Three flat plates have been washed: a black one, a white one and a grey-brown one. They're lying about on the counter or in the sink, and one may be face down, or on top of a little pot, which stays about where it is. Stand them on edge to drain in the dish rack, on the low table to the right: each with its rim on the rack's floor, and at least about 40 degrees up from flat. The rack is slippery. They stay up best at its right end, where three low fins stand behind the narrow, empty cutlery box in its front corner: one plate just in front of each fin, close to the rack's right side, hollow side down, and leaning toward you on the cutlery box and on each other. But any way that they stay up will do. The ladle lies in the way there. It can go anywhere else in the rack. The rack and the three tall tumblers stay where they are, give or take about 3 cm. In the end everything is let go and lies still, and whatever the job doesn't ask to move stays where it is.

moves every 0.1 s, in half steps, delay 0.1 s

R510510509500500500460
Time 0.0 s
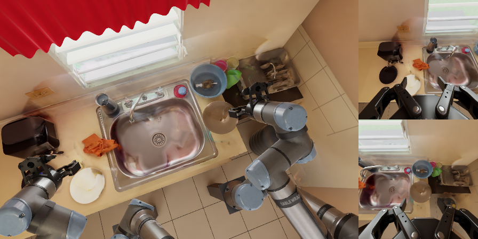C573 R567698327484588544594500533088 L393696267483588545595502532088

R521520519500502500460
R544542542499504497460
R564560562
R591582588498506496460
R610598605498508496465
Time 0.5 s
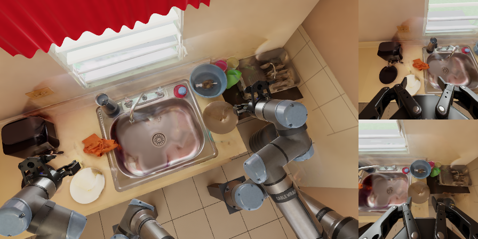C573 R572702332485589544595500532054 L393696267483588545595502532088

R625610618496510495477
R635616625497510493477
R642620629497510493487
R644622630497510493500
R645622632497510493500
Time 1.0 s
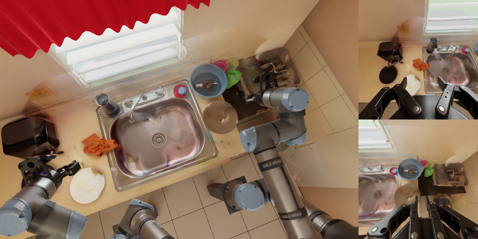C573 R589718349490590543596497527025 L393696267483588545595502532088

R645624632499512494500
R645622632499512494500
R644620633499512494500
R644622633499512494500
R642622632499512494500
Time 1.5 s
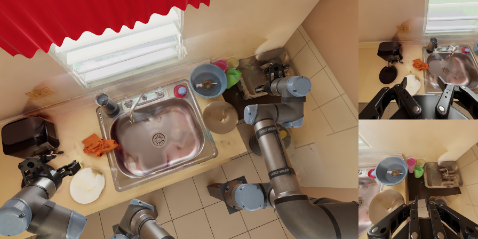C573 R611737369496590543598495521025 L393696267483588545595502532088

R642624632499512494500
R642624632500510493500
R641626631500510493500
R641626631498510492500
R641630631498512492500
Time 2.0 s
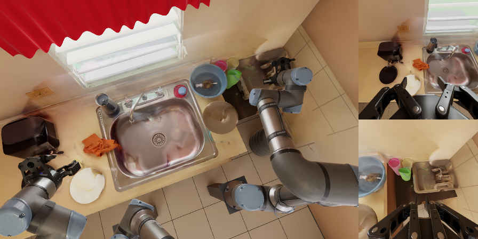C573 R632755389501591542598492516025 L393696267483588545595502532088

R639630630497512493500
R636634630499512494500
R635636629499510494500
R633638628500510493500
R634640627500510493500
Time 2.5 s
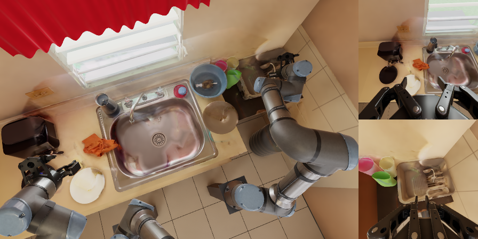C573 R652774409507591541599488510025 L393696267483588545595502532088

R631644624500510493500
R629646623500510493500
R626650621501510496500
R623654619501510496500
R609648607501508496500
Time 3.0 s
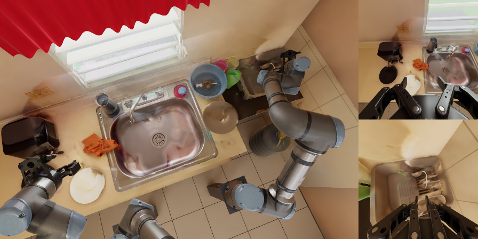C573 R671795428512591541599485505025 L393696267483588545595502532088

R597640596501508496500
R577616576499506497500
R559594559
R539564538
R524540521
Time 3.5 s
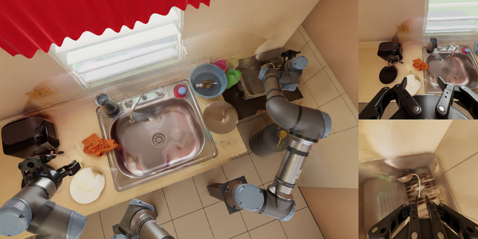C573 R684814442515590540599483501025 L393696267483588545595502532088

R514522512
R507512504
R504506501
R503504499
R503502499
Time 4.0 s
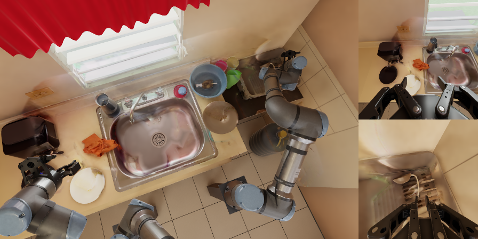C573 R686818444515590540599483501025 L393696267483588545595502532088

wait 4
R499512509
R499524516
R498540528
R497554537500498500500
R495562543
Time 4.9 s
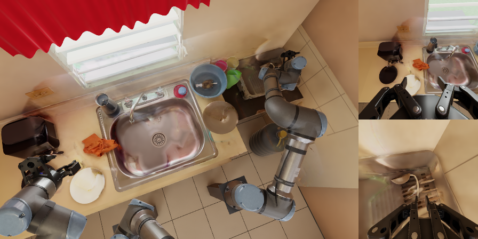C573 R687821445515590540599483501025 L393696267483588545595502532088

R495568547
R496562541
R497556537
R497550529
R500546524
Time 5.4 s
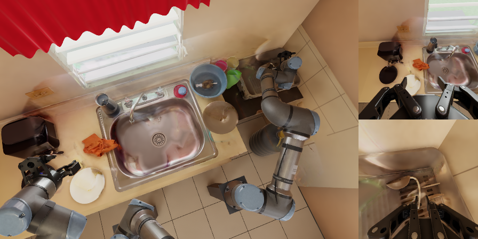C573 R687830451515590540599483502025 L393696267483588545595502532088

R500542522
R503542521
R502538518
R502538518
R503534517
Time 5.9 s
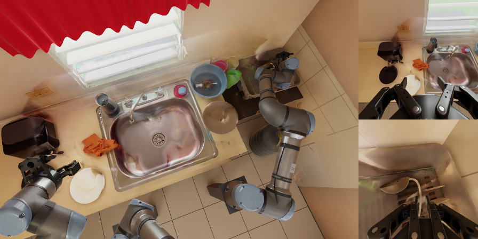C573 R687836454515590540599483502025 L393696267483588545595502532088

R502534516
R502524511500500500475
R500516507500500500475
R499510504500500500475
R498504503
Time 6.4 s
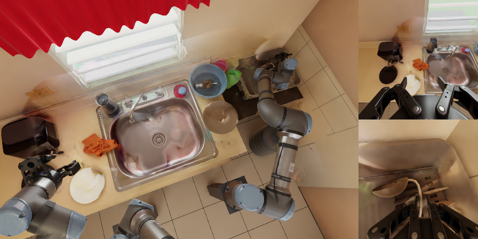C573 R688840456515590540599483502019 L393696267483588545595502532088

R499502502500500500487
R499502502500500500491
R497502501500500500491
R497502501500500500492
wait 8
R490490493
R479478488
R454468476
R433456467
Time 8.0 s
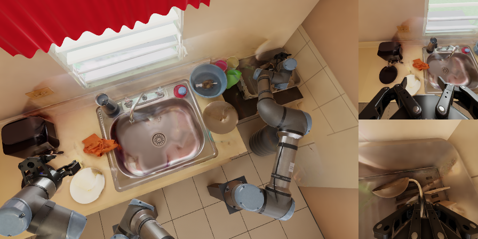C573 R687841456515591540599483502009 L393696267483588545595502532088

R401456453
R373464438
R358474428
R349480423
R368486431
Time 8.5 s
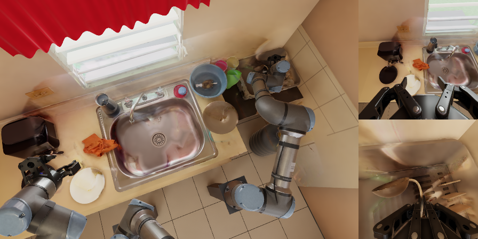C573 R671837448515591540599483502009 L393696267483588545595502532088

R388490441
R417500459
R440508471
R456514483
R469520489
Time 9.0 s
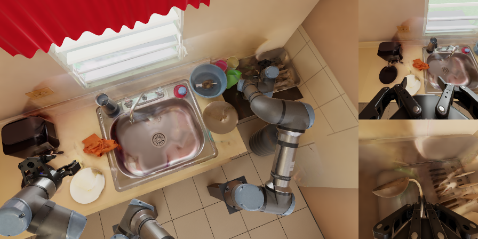C573 R655838440515591540599483502009 L393696267483588545595502532088

R480514494501500498516
R489508498501500498516
R494506498500500500516
R498502499500500500516
R500500500500500500509
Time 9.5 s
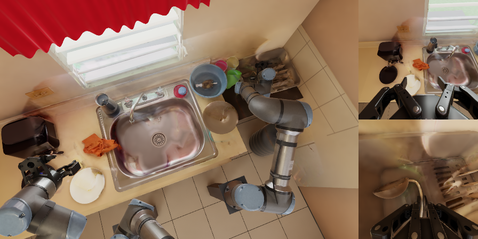C573 R651840438515590540599483502020 L393696267483588545595502532088

hold
hold
R499486497 L491512499496498502460
R498472492 L481526499493498503460
R497452486 L460554499486494507460
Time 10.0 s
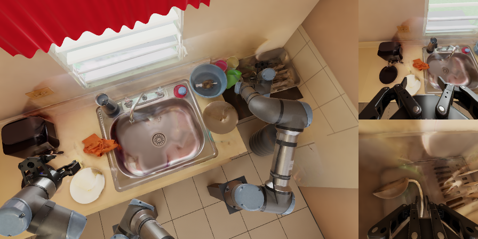C573 R651840438515591540599483502025 L392696267482588545595503532088

R496432485 L442578500479492513490
R497418479 L418610500469488518460
R500410476 L399632500462486525467
R505394467 L383650498455482528482
R511382462 L373662499452480533482
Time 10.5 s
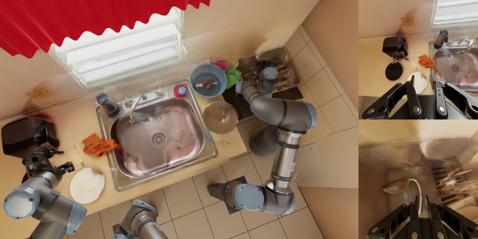C573 R651832435515591540599483502025 L383708267474591533593513535045

R517372456 L370668499449480533488
R522366452 L370672499449480536500
R522368452 L371674498450480534500
R524372454 L374676497452482535500
R520392460 L378678495456482533500
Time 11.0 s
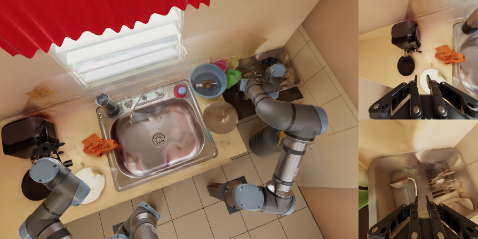C573 R653814429515591540599483502025 L363733267457590505584538538030

R517410468 L382682493457484531500
R513438477 L387684492461484529500
R509458487 L393684491464486529500
R506474492 L406672490470488523500
R502484497 L417660490475490519500
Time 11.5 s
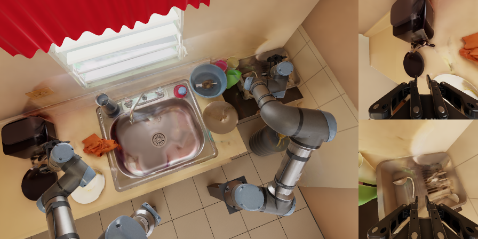C573 R655802425515591540599483502025 L344760267443580483573559534030

R501490498 L436628491481492514500
R503492499 L452602492486494510500
R503494499 L470568494490496508500
R503496499 L482542495495498504500
L489522498
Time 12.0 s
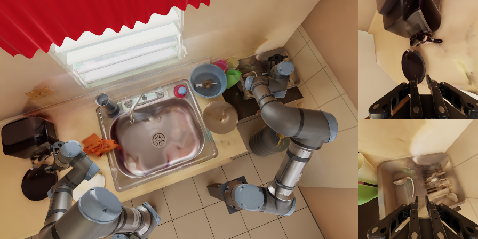C573 R655801424515590540599483502025 L335779265439574473567567531030

L494510498
L496504499
hold
hold
hold
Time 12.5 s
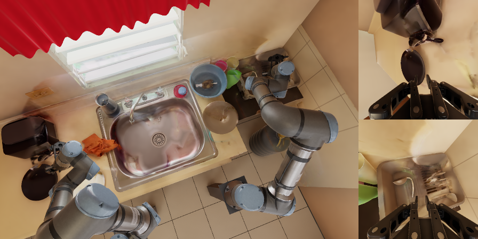C573 R656800424515590540598483502025 L334781265438573472567568531030

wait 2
L492514497
L484528494
L475546490
L469560489499500502500
L467562485
L467560485
L468554483
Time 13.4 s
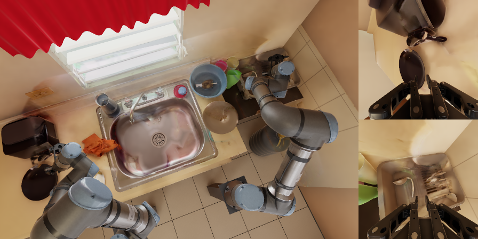C573 R656800424515590540598483502025 L330787264438573472566568530030

L470550484
L470546484
L471542485
L478530490500502500470
L486520493500502500470
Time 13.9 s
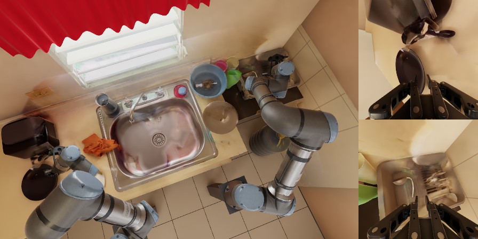C573 R656801424515590540598483502025 L325794262437573472566569530030

L492512497500500500470
L497506498
L498504499500500500480
L500500500500500500495
hold
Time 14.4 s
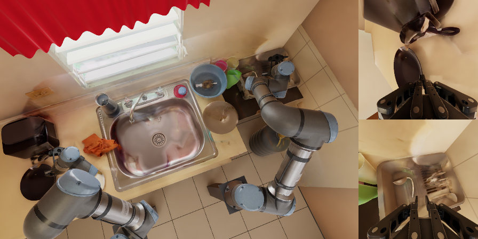C573 R656801424515590540599483502025 L324796261437573472566569530005

hold
hold
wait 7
R490490491500498500520 L499484502
R479480481500496500520 L499466502501500498496
R455458460503492499520 L503438502504500498496
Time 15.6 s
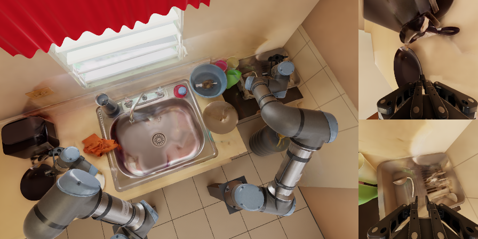C573 R655801424515591540599483502025 L324796261437573472566569530005

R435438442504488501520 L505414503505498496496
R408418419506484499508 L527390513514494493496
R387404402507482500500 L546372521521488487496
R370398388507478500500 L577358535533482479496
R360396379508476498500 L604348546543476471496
